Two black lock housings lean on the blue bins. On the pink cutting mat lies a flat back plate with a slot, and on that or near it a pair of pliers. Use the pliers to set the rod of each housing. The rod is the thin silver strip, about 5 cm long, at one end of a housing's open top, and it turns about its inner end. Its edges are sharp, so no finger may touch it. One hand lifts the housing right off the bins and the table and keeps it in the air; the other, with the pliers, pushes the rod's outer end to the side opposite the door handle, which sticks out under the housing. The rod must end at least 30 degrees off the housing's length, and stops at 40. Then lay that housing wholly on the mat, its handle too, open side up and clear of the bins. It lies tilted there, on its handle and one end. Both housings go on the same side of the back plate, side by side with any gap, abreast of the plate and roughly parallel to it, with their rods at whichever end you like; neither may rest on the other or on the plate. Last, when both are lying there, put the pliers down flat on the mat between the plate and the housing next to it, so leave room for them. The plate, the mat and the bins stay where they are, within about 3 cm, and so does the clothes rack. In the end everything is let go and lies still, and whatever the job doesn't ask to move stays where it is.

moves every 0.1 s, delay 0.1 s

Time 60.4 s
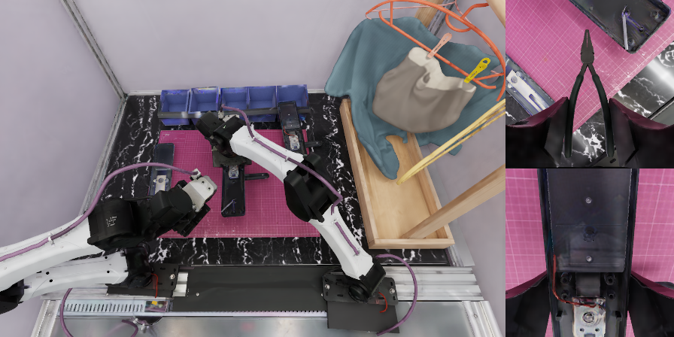C559 R480700374503590544600494505070 L456672322536571561570522432047

R491524486492497503490
R490521487492497504490
R490515487493497505490
R490511487493497505490
R492511485493497504490
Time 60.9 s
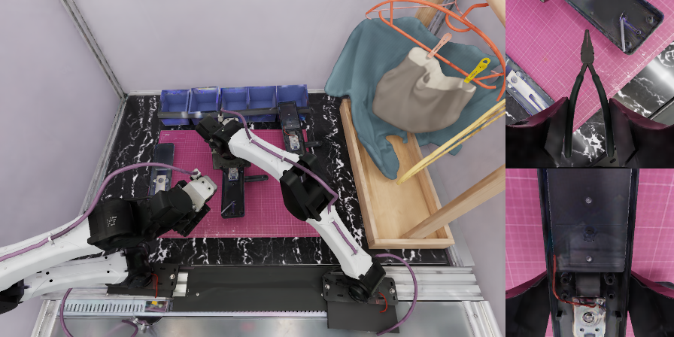C559 R480704374504590544600493505070 L456672322536571561570522432047

R493512484492497504490
R493512484492497504490
R493512484492497504490
R494511484492497503490
R495507487494497503490
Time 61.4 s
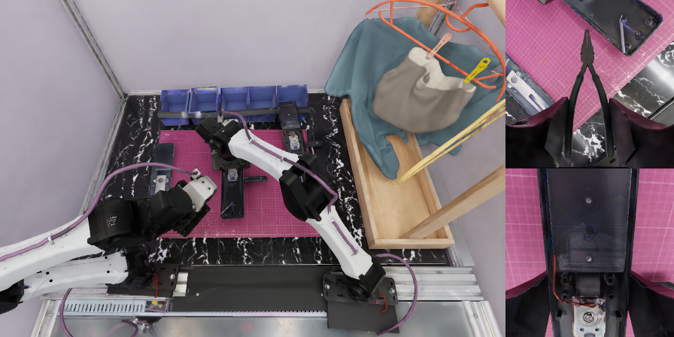C559 R479706373503591542600494506070 L456672322536571561570522432047

R495502491496498503490
R497500494497499502490
R498499496
R498499496
R499499497
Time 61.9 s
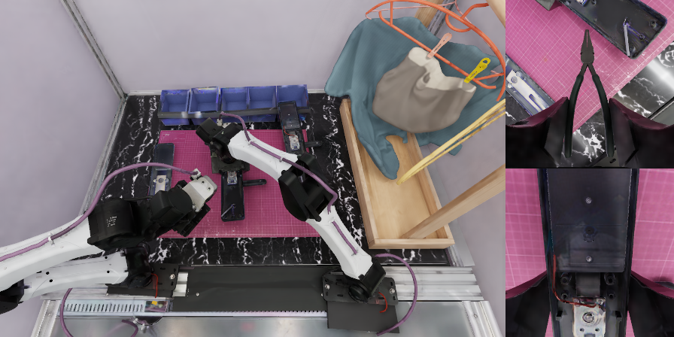C559 R478707371500592539600496508070 L456672322536570561570522432047

R500498498
R501498499
R502498500
R502498500
R502498500500501499518
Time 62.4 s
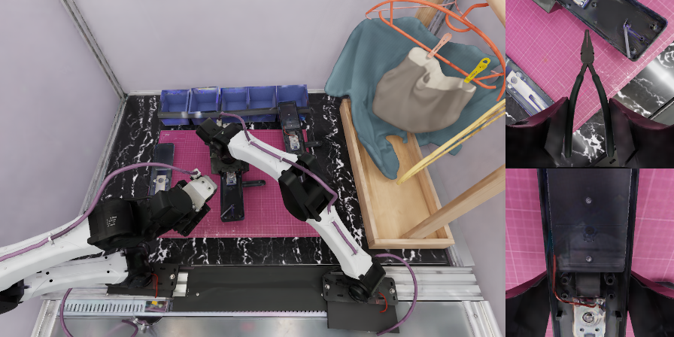C559 R477708371499593537600498509070 L457672322537570561570522432047

R502498500500501499518
R502498500500501499517
R504502498
R506510496498500496500
R507515495497500496500
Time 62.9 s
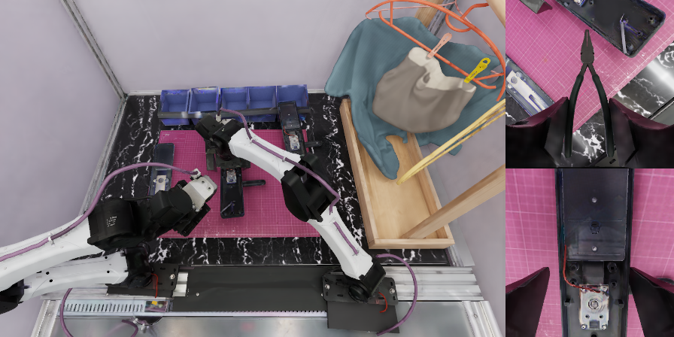C559 R476703372496592540600501508086 L457672322537570561570522432047

R507515496498500496500
R507493491500500496500
R508472486502499497500
R517458491504499498500
R525449499507498500500
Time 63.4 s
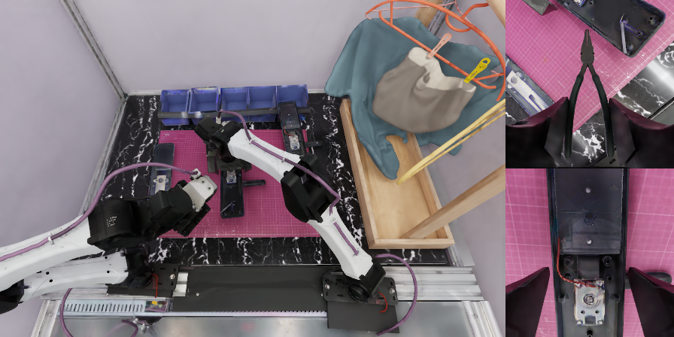C559 R477704370499592539600497509086 L457672322537570561570522432047

R536460514508499500500
R543478524507499499500
R547495534507499499500
R546503537507498499500
R542501536508496500500
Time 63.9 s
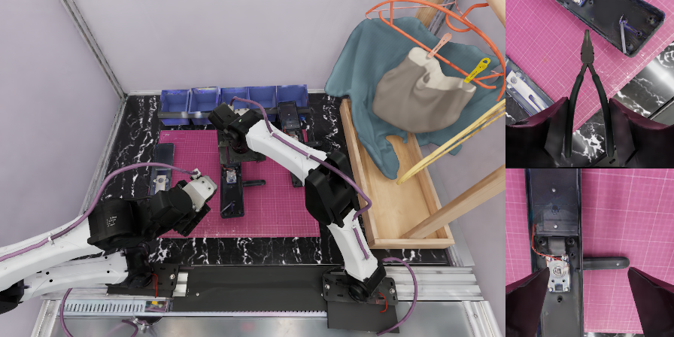C559 R490690372499590544600497508086 L457672322537570561570522432047

R536494537509495502500
R522490530509495503500
R522490530509495504500
R524493529508494504500
R532495531507494503500
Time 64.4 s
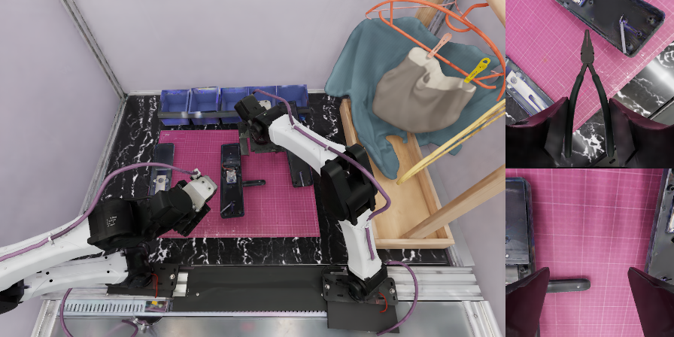C559 R504691381501587549600495508086 L457672322537570561570522432047

R525495528506495503500
R526493530507495504500
R525494528508494504500
R527495528508493504500
R523494525507494504500
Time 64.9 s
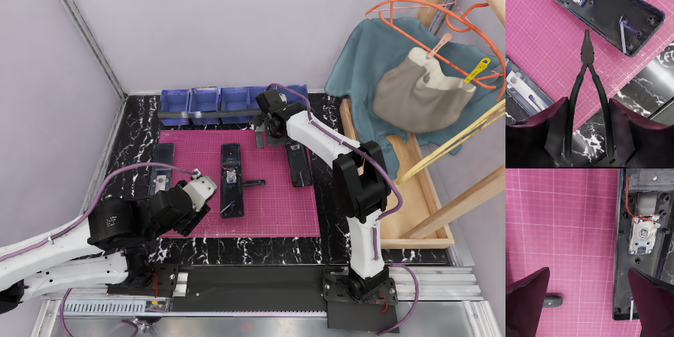C559 R517691388500585552599495509086 L457672322537570561570522432047

R521492526508494504500
R515492523507494503500
R513493520507494503500
R512493519506495503500
R511494518506495503500
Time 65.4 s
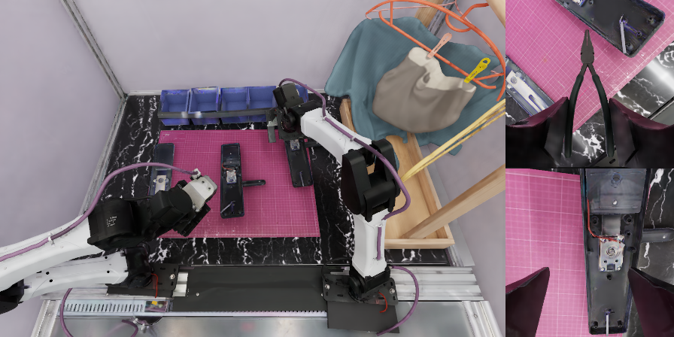C559 R526690395498583556599495511086 L457672322537570561570522432047

R509494515505495503500
R507495514505495503500
R506495513505496503500
R506496513505496503500
R507496513505496503500
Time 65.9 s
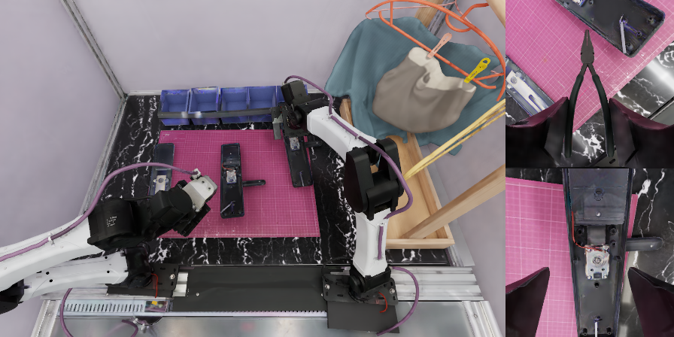C559 R529690398497582557599495512086 L457672322537570561570522432047

R505496511505496503500
R503496510504496503500
R500495508504497503500
R498494508504497503500
R499494508504497503500
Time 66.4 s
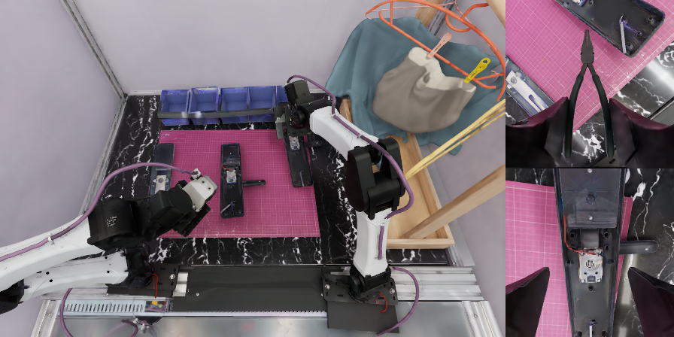C559 R531690399497582558599495512086 L457672322537570561570522432047

R499494508504497503500
R499494507504497503500
R500496505503498502500
R500497503
hold
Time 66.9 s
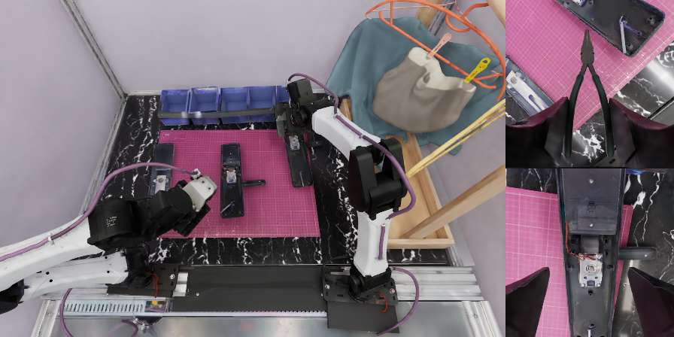C559 R531689401493580560599497515086 L457672322537570561570522432047

hold
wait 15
R502512506498501499500
R503521512497502499500
R503524514496502499500
R502530515496502499500
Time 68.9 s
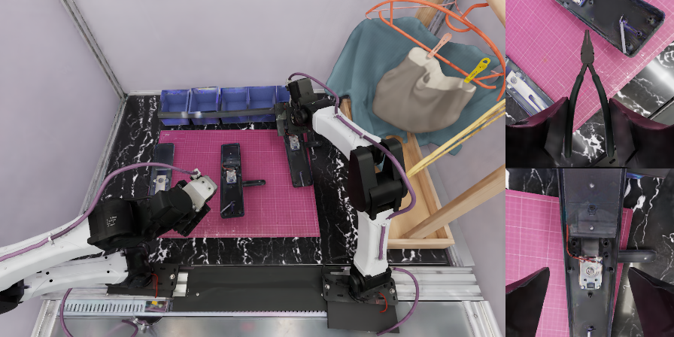C559 R531689402493579561599498515086 L457672322537570561570522432047

R500531512497501499500
R498527510
R497523511
R497519511
R497519511
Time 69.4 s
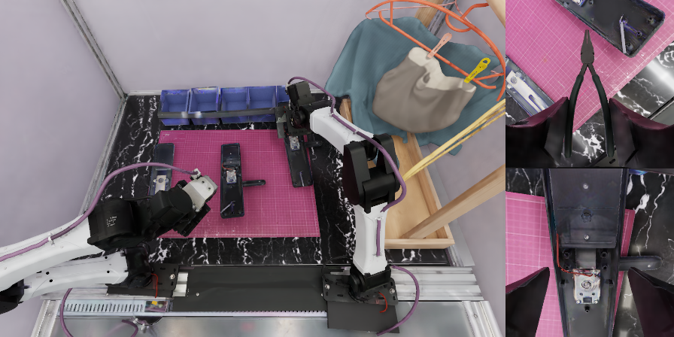C559 R532696404494581558599497514086 L457672322537570561570522432047

R497520510
R498522510
R498524509
R498524508
R499522507
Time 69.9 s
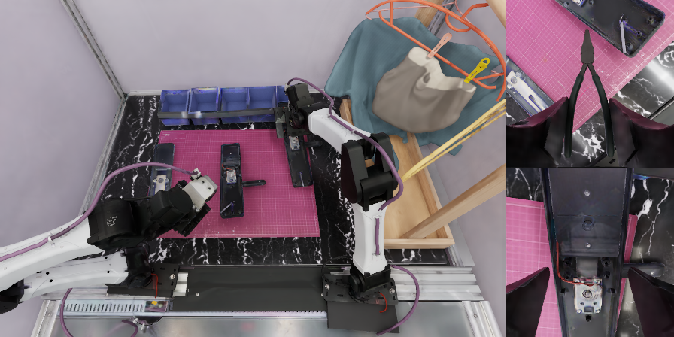C559 R532698405494581559599497514086 L457672322537570561570522432047

R499519506
R499518505
R500518504
R500518504
R499518504
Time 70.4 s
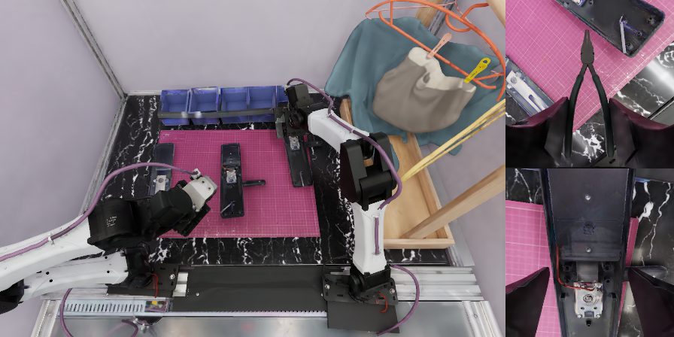C559 R531699406494580559599498514086 L457672322537570561570522432047

R500517503
R500510502
R499501502
R499495502
R499495501
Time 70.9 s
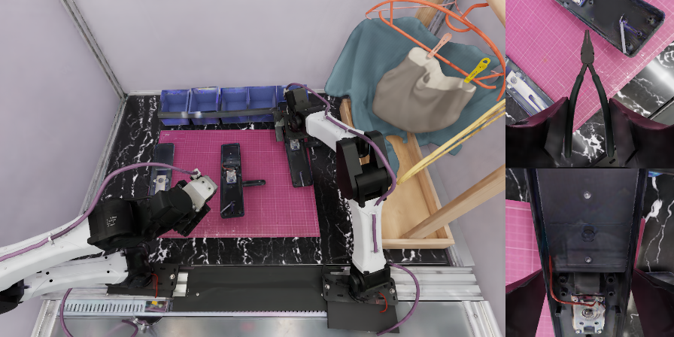C559 R531705406494582558599497514086 L457672322537570561570522432047

R500496500
R500496500
R500496500
R500496500
R500497500
R500497500
R500497500
R500497500
R500497500
R500497500
R500497500
R500497500
R500497500
R500497500
R500497500500500500460
R500497500500500500460
R500497500500500500460
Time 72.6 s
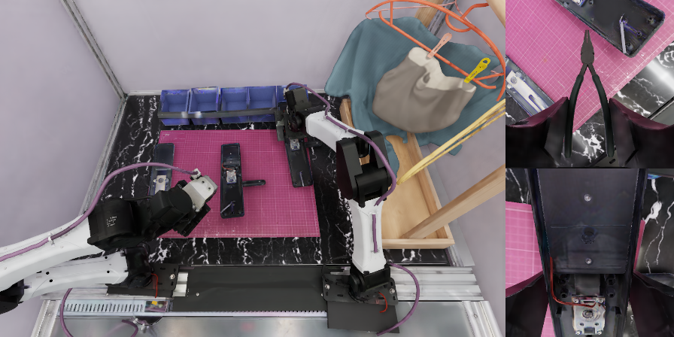C559 R531704407494581558599497514073 L457672322537570561570522432047

R500497500500500500460
R500497500500500500460
R500497500500500500460
R500483496 L510498500499500499490
R501468492 L519496500498500499490
R501458490 L526494501497499498490
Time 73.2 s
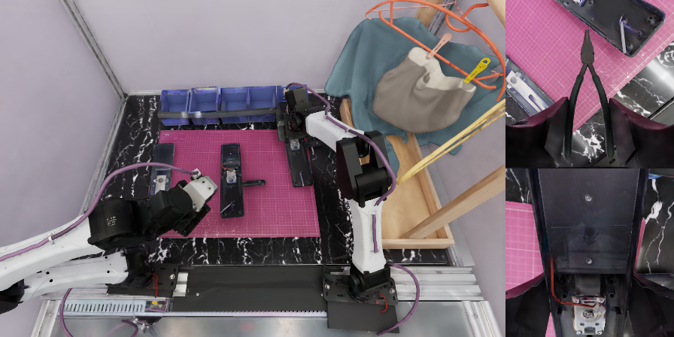C559 R531704406494582557599497514070 L457672322536571561570522432047

R499446485501504500490 L536489502497498496490
R496433486505507501490 L543486501496498494490
R493432497510506502490 L534485500498498493490
R489427499515511502490 L536485501497497492490
R486428511519509503490 L523489499498498493490
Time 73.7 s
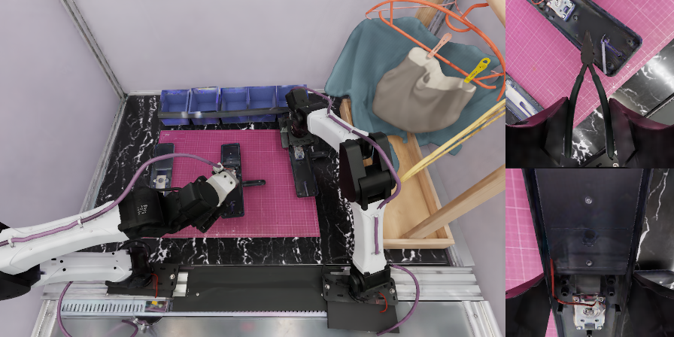C559 R535704394500590543599495510070 L468671323534575557571520432047

R486431518521508504490 L517491499499498495490
R486432512521511504490 L524491498497499495490
R488435504520518503490 L534489497496499495490
R487435494519524501490 L545486498495498495490
R486436488519525501490 L545488497494498495490
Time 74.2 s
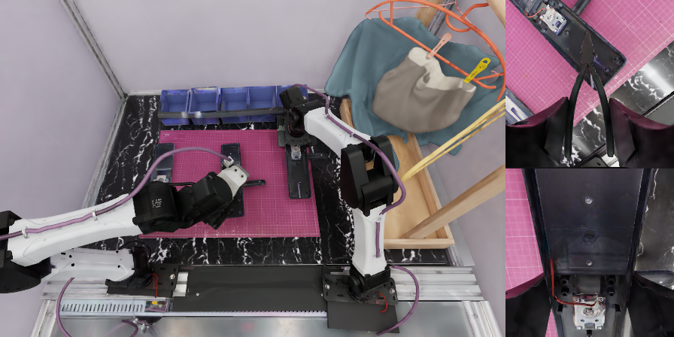C559 R532697390506589545600493499070 L476669324534575556573516434047

R487441487518524501490 L539489496494498494490
R492448490516522501490 L531490496495498495490
R499456498515518501490 L520492495496499496490
R503459502515516500490 L518493494496499497490
R503458504516514499490 L515495494497500498490
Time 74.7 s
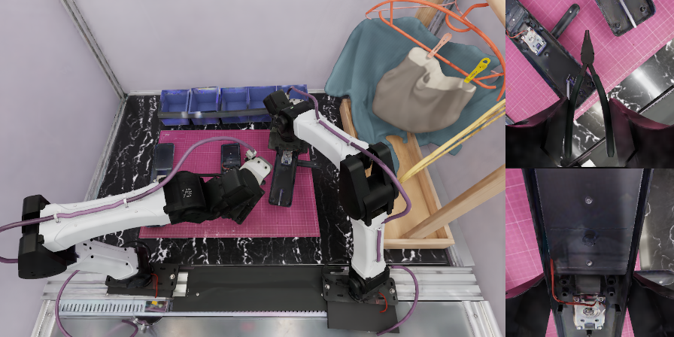C559 R526690381516588544598493479070 L489666325536576554575510435047

R502456506517513499490 L515495494497500498490
R500455506517512499490 L513496493497500499490
R498454505516510500490 L512496493497500499490
R498454505516509500490 L511495494497500499490
R499453506516509500490 L510496494497500499490
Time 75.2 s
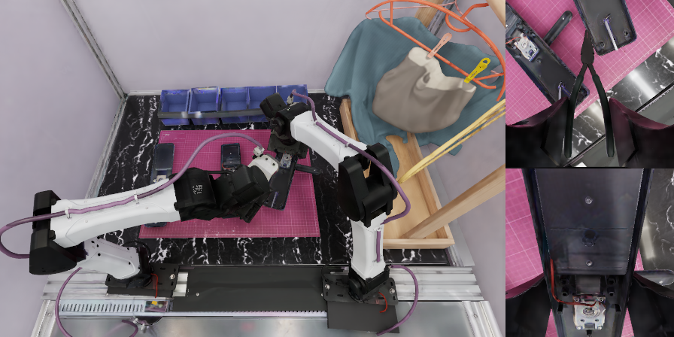C559 R526690378523588542594491469070 L494665325537577553576508435047

R500452508517509499490 L509496493497500499490
R500452511517507499490 L506497493
R501452514518505499490 L503497493
R501452516518504500490 L501498493
R501452518518503500490 L501498493
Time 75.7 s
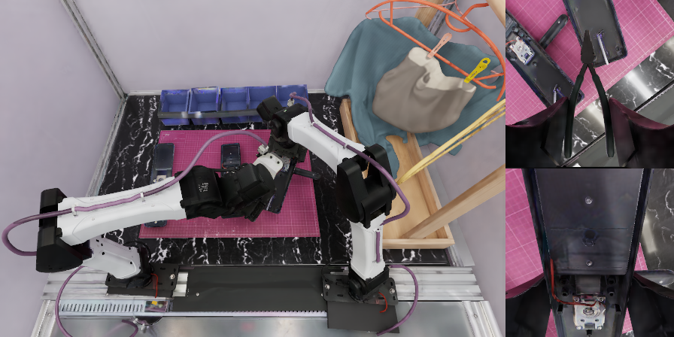C559 R526690375526588540593490464070 L496665325537577552576507436047

R501452518518503500490 L501498493
R501455517517503500490 L501498493
R501464515514502499490 L501498494
R503479510509502498490 L501498496
R504496507504502497490
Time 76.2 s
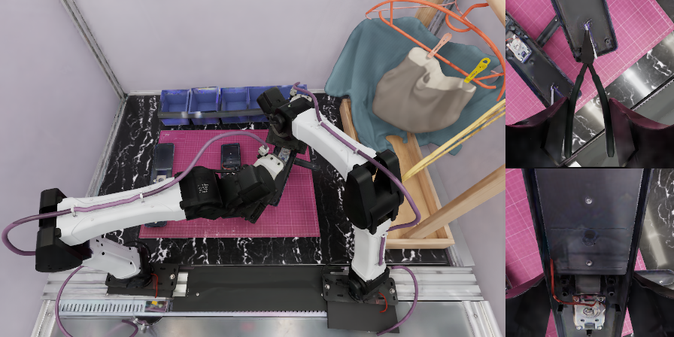C559 R525680378524583550592496462070 L496664324537578551576506435047

R503508504500501497490
R501512502
R500512502
R500512501
R499512501 L504509498
R500512501 L508518496
R500511501 L510524496
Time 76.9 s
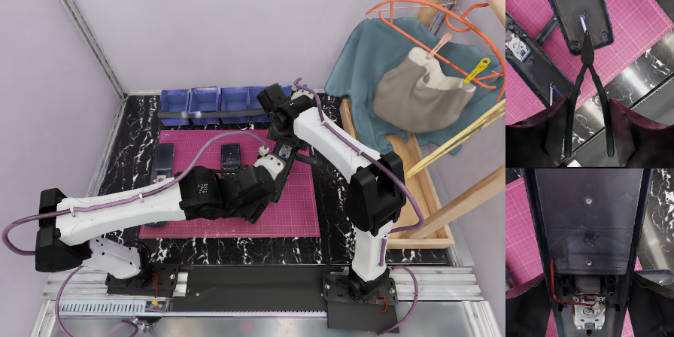C559 R526675379526580554592497460070 L497664323538578550576505435047

R500511501 L509529499
R500508500 L505529503
R501505499 L504525506
R501502498 L502519507
L500516507
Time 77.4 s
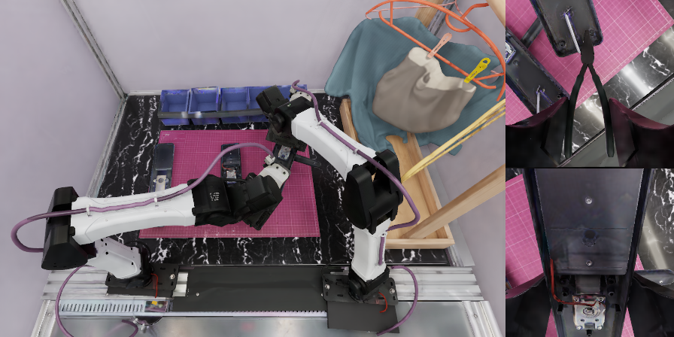C559 R526678380527581553592495460070 L500671322538579549575505434047

L496513507
L492511507
L489509507
L486507507
L485505508
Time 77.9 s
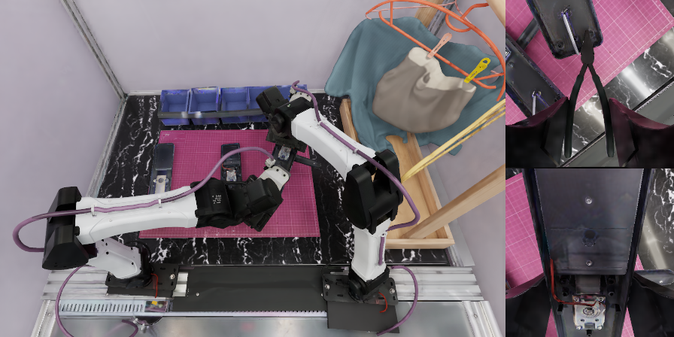C559 R526679380527581553592495460070 L500674322538579549575505434047

L484501509
L486499508
L486499508
L485501508
L484502509
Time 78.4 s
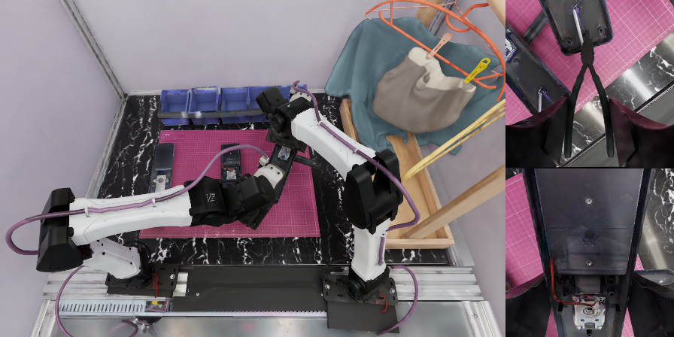C559 R526679380527581553592495460070 L497674323538579549576504435047

L486502508
L489502506
L492502505
L492503504
L492503504
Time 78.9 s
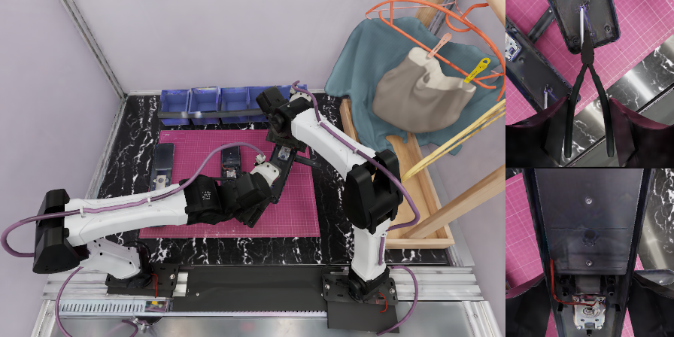C559 R526679380527581553592495460070 L495674324538578549576504435047

L492503504
L493502504
L496500503
L499499502
hold
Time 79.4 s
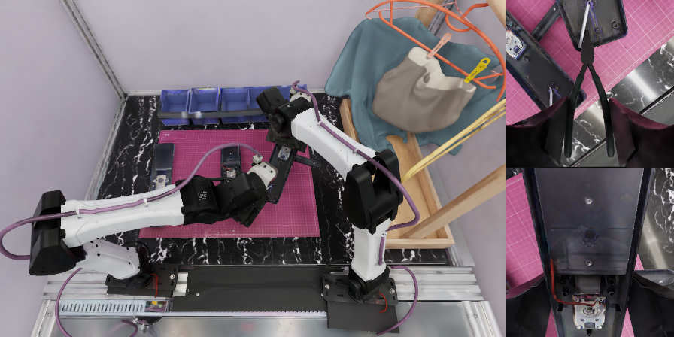C559 R526679380527581553592495460070 L493675325538578550576505435047

hold
hold
L499502502
L497504504
L496504505
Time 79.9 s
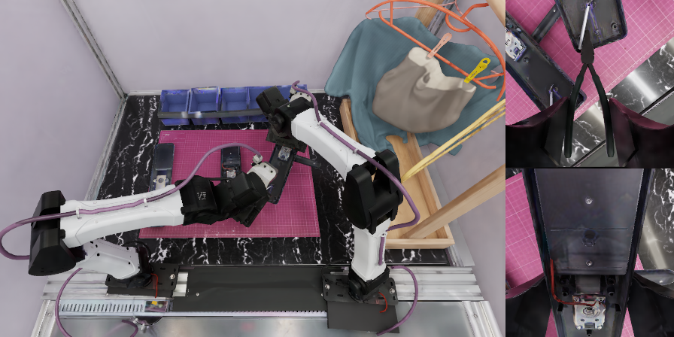C559 R526679380527581552592495460070 L493675325538578550575505434047

L497503503
hold
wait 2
L492491492
R499500499499499500490 L483482483
R499501499 L481480480500499500490
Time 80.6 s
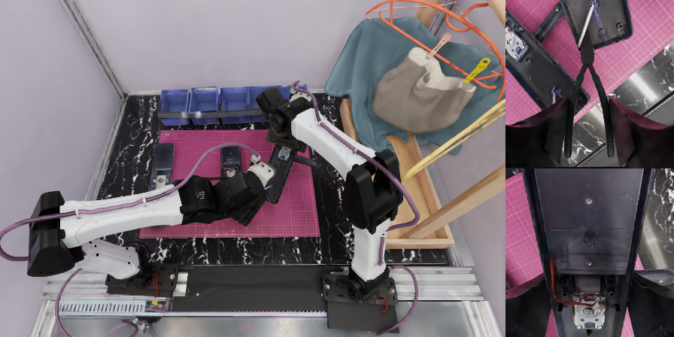C559 R526679380527581552591495460070 L492675326538578550575505434047

R497504498495496501490 L471486494502496500490
R493508497492493502490 L464498509503492500490
R490510497491491503490 L461507518504491501490
R485513497488489505490 L460510527505490500490
R483516499487488506490 L468507532507491498490
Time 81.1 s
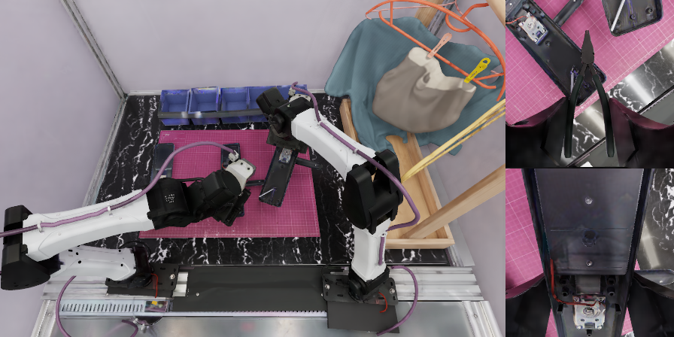C559 R526680377526583549593492465070 L480671326539575554579504438047

R482519500485487506490 L472505536508492496490
R484518502488490506490 L482504528507495496490
R484520500486489506490 L484504527506496496490
R484520498485489506490 L486504527506497495490
R482520497484487507490 L481506532507496494490
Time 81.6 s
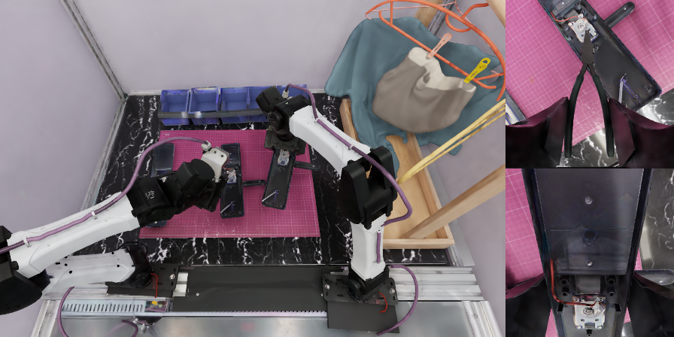C559 R523683376518589541597491477070 L467674337533569564586506450047

R483518498486489507490 L486504526506497495490
R483520495485489507490 L489508525506498495490
R483520493483488507490 L493511526507499494490
R482522492481487507490 L489519531507497493490
R484519493484490506490 L492513525506498495490
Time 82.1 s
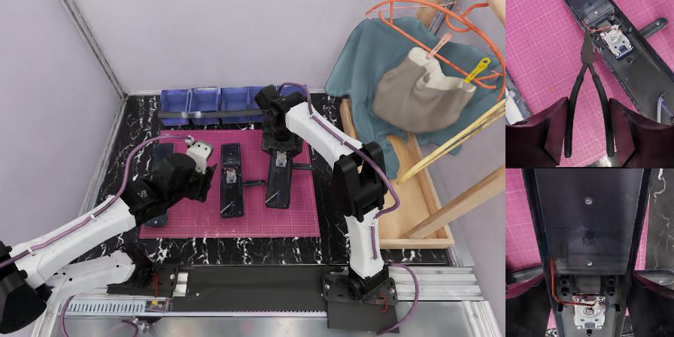C559 R520687376512594532599492489070 L458680347529564571591505458047

R485520490484490506490 L497512525507499494490
R486521487483490506490 L501514527508500493490
R486521486481489507490 L496525530508498493490
R486520488483491507490 L495523525506498495490
R488522488484493507490 L498519527507498494490
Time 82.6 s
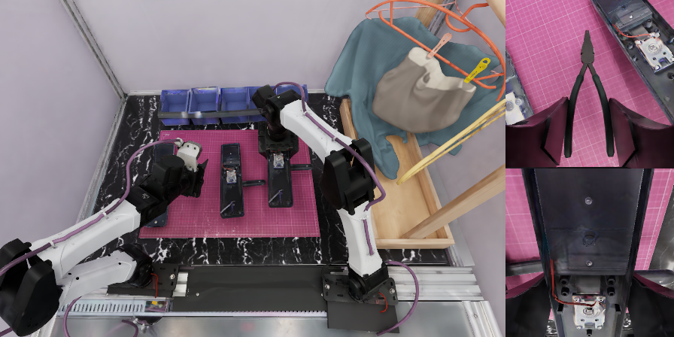C559 R516692376507597523600493501070 L450690355525560576594504466047

R491522486486495506490 L501512529509499493490
R492522486487496506490 L499514531509499492490
R493521487488497505490 L497515527508498494490
R493521487488498505490 L502507521508500494490
R493527488488499505490 L508497516508502495490
